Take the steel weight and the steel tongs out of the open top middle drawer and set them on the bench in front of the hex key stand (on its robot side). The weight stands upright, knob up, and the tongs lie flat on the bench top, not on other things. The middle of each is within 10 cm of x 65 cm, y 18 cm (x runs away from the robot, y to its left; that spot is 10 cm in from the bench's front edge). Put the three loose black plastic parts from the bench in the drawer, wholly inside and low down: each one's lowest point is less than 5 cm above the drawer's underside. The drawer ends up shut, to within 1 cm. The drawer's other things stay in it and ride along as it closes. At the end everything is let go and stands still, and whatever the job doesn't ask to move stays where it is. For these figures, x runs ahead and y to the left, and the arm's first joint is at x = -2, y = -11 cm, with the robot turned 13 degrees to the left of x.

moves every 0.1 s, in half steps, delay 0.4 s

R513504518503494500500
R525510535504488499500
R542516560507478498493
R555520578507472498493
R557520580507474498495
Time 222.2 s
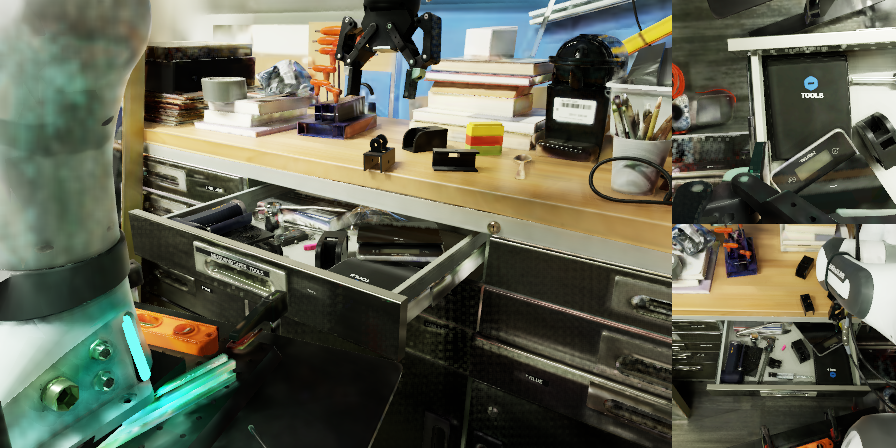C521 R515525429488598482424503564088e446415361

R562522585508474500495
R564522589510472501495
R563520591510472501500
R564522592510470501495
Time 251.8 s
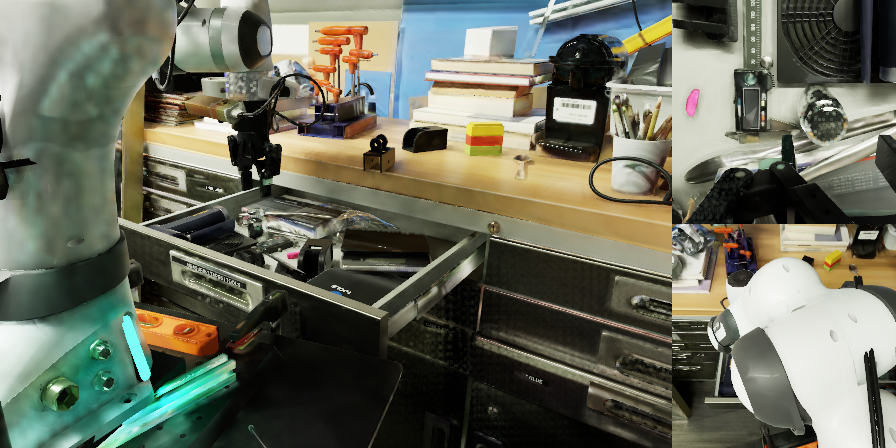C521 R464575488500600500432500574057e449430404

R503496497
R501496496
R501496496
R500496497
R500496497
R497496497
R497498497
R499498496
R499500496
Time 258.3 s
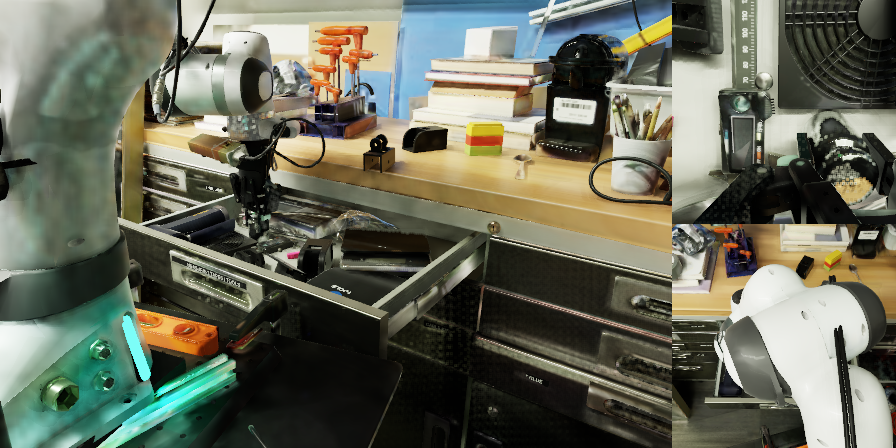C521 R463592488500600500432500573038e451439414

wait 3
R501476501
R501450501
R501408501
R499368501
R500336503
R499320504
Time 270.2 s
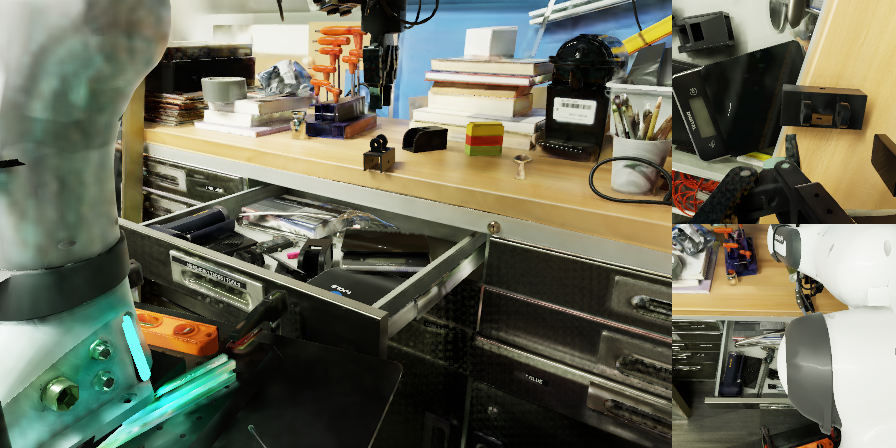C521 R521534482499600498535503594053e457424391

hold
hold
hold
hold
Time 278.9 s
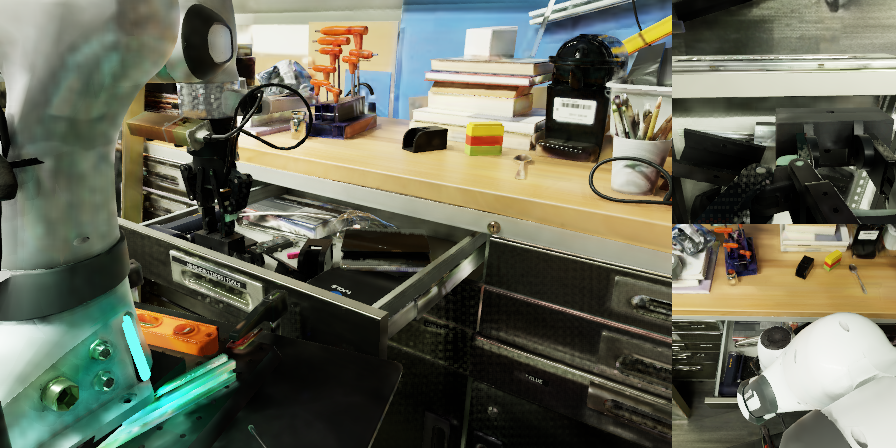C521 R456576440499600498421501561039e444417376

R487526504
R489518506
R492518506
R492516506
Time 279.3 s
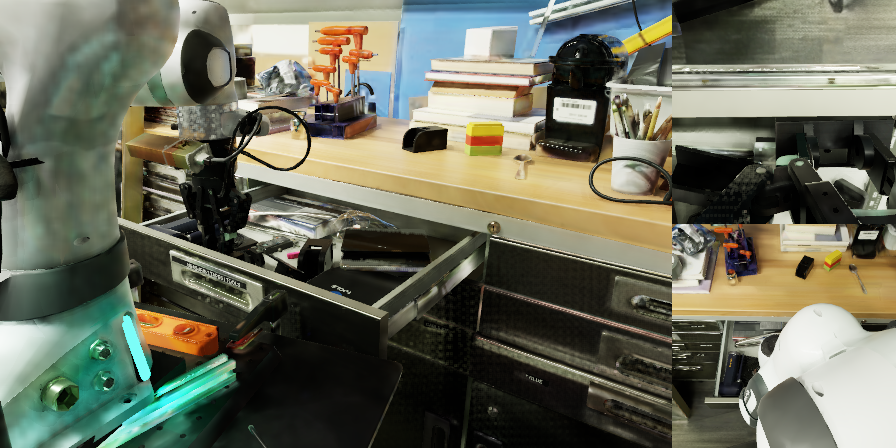C521 R455582438500600498421501561039e445420385

R493518507
R494518506
R494516506
R496510504
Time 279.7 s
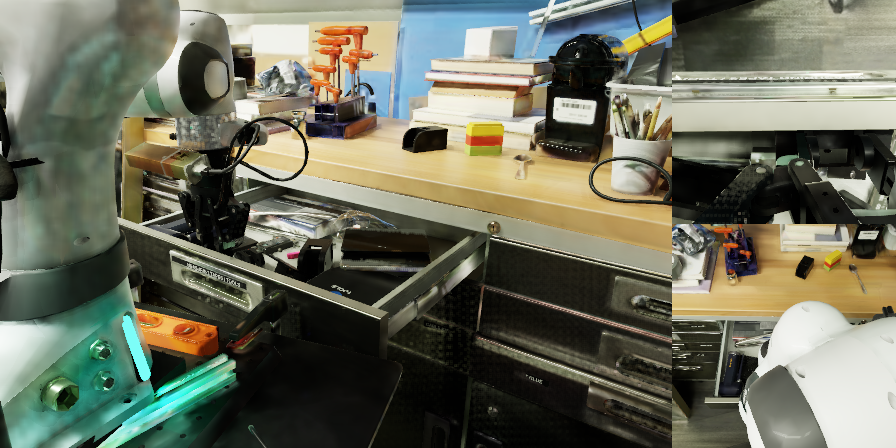C521 R454585438500600498421501561039e445421389

R497506506
R497500506
R497498506
R497498506
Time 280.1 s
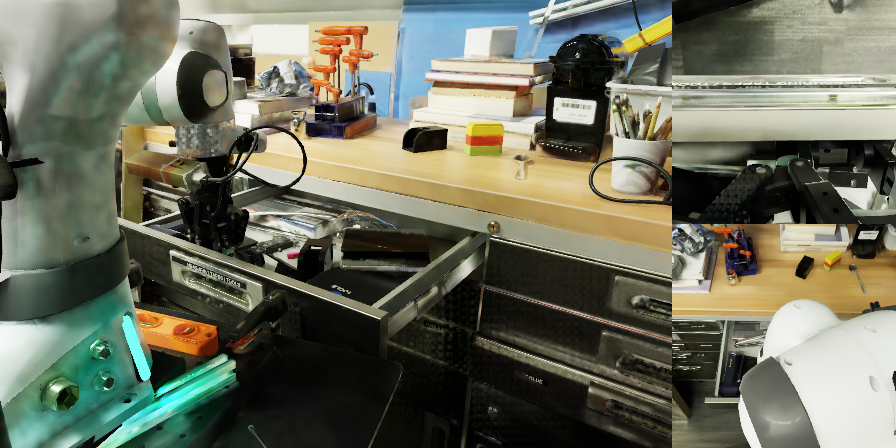C521 R454588438500600498421501561039e445423392

R499498504
hold
hold
R497498494
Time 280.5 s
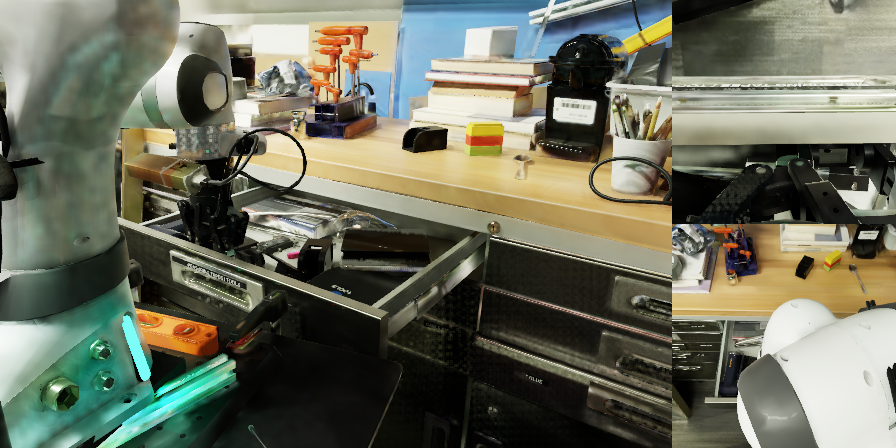C521 R454589438500600498420501561039e446423393

R497498494
R499498496
R500496497
hold
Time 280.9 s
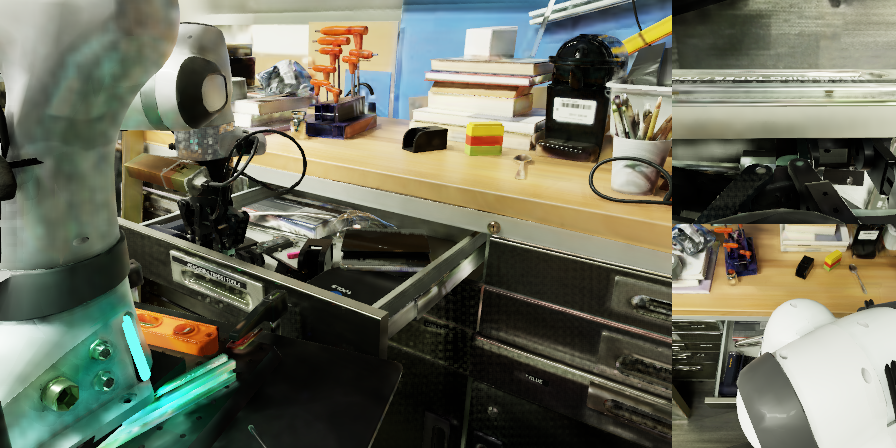C521 R454589439500600500420500560039e446424394

hold
hold
R500496500500502500514
R500496500500502500513
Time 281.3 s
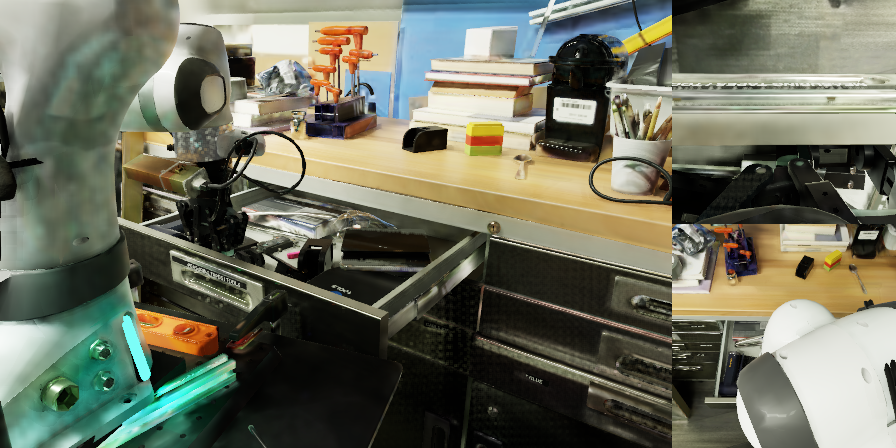C521 R454589439500600500420500560039e446424394

R500496500500500500513
R500496500500500500507
hold
hold
hold
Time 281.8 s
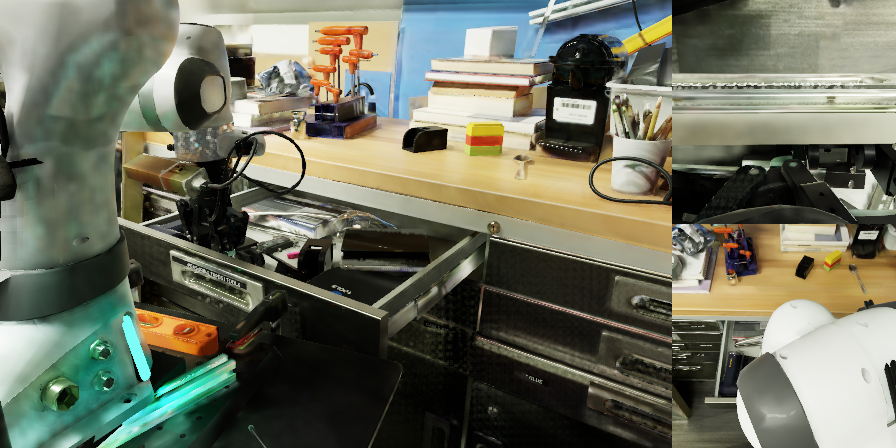C521 R454589439500600500420500560049e446424394

hold
hold
hold
hold
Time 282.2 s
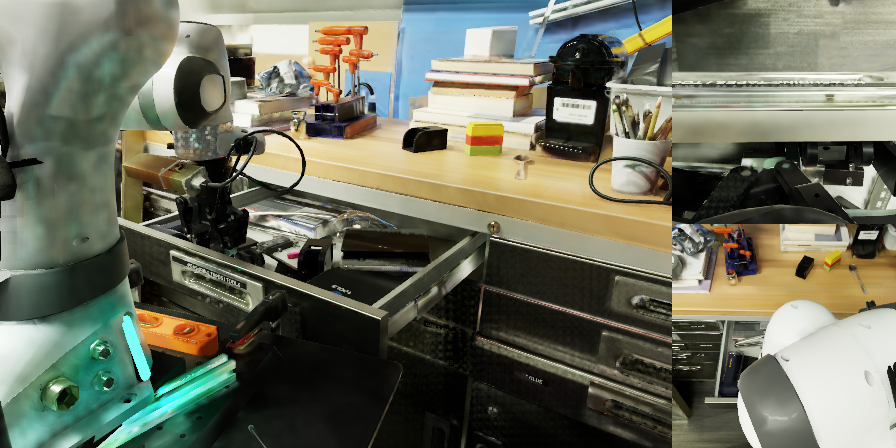C521 R454588439500600501420500560052e446423393

R499474499
R499446499
R503426511499490499500
R503412523501480496500
R505430535504466493500
R509454545504456490500
R511478552503448489500
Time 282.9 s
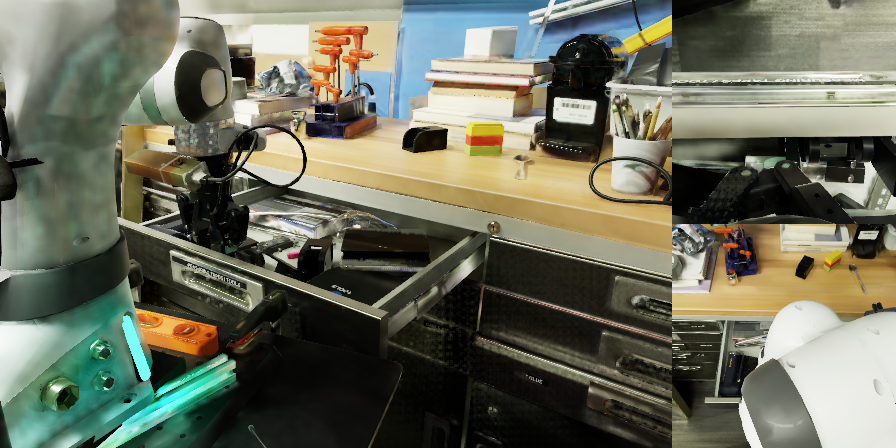C521 R454586439500600500420500560052e445422390

R515496559501444487500
R518504565501442487494
R521510567500440486494
R521514570500440486494
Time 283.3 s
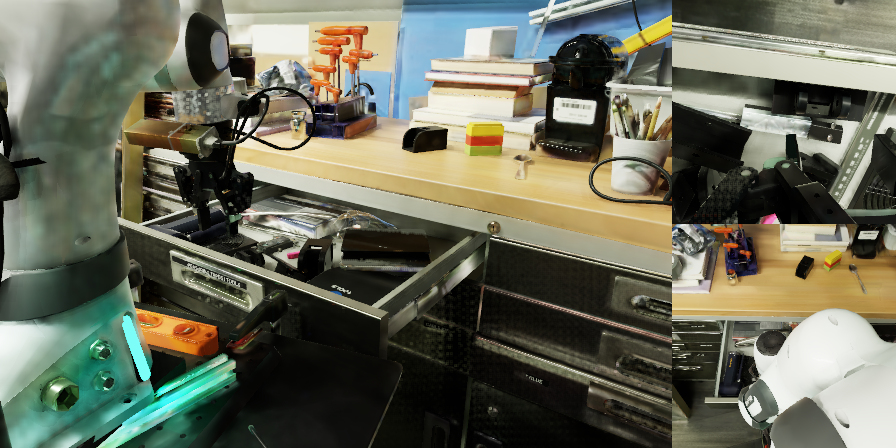C521 R455576443503600502412501547052e445418379

R523516572500440486500
R521518573501440487500
R521518573503440486500
R521518576503440486500
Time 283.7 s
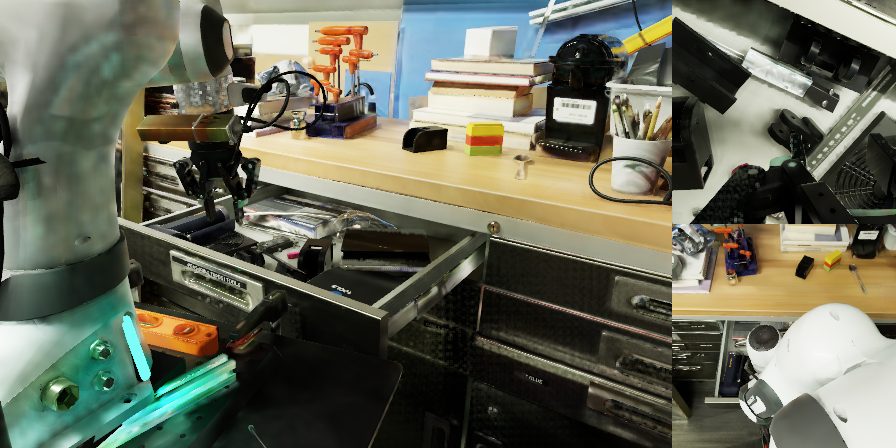C521 R457573451507600506402506521046e445418380

R520518577504440487500
R518518579504440487495
R518520579505440489495
R520520577505438489494
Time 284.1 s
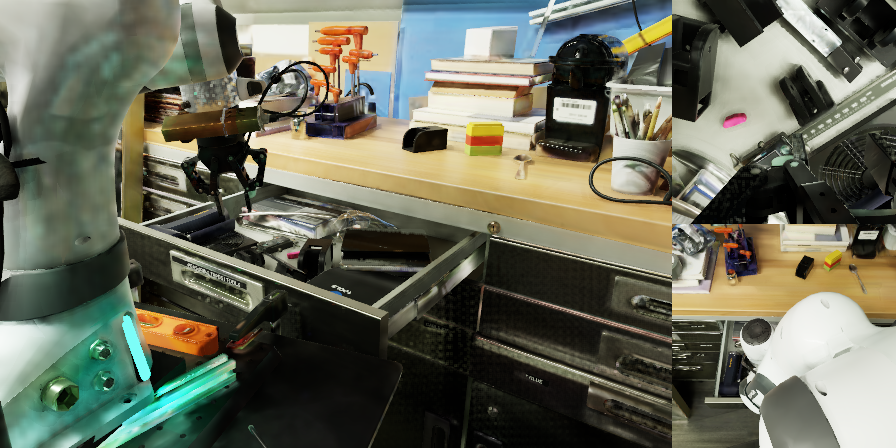C521 R460573459512599509401512493044e446420384

R520520577505438489500
R518520576505438489500
R516520579504440490500
R513520579504438490500
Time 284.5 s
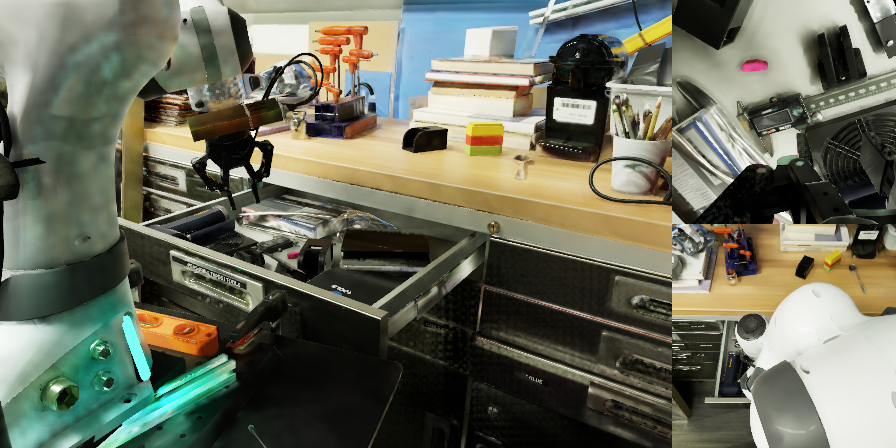C521 R462573467515598514408519465039e446421389

R510520579504438490500
R507522576505442491495
R506522569505448491495
R503524561506454494500
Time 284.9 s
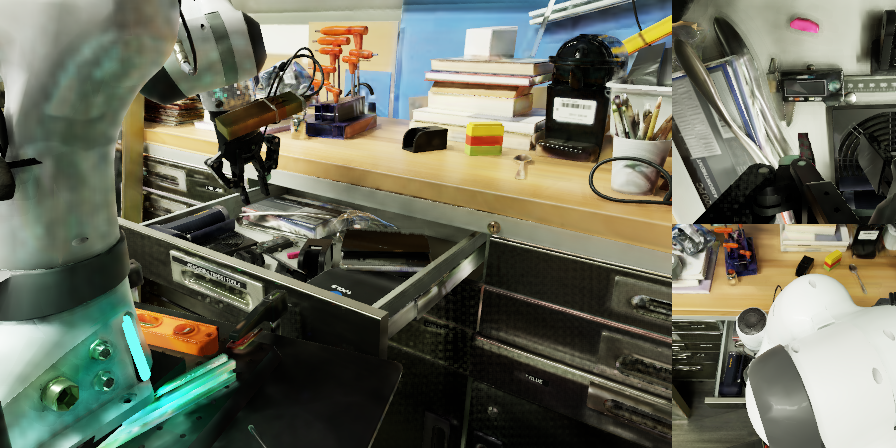C521 R466572476516597520423524441037e448424393

R497522547503468497500
R495522543504472499500
R492520540504474499500
R492520540504474499500
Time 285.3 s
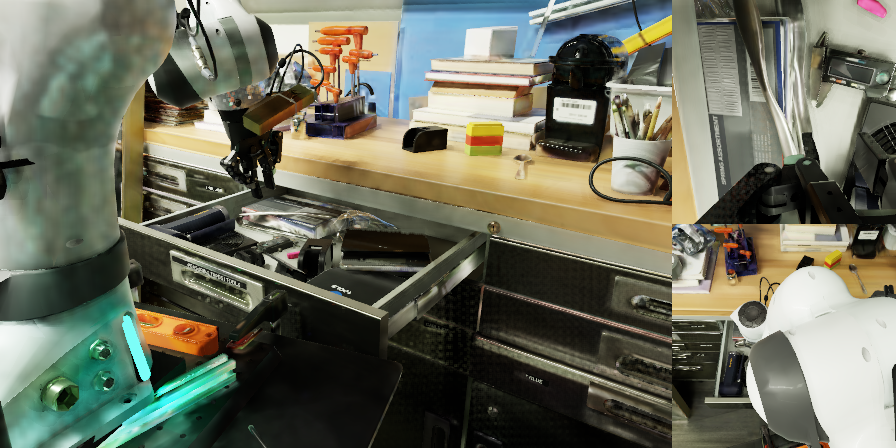C521 R469572484515596525442529424032e450426397

R494520538504474499500
R494520538504474499500
R494520538504476501500
R491520533504482501500
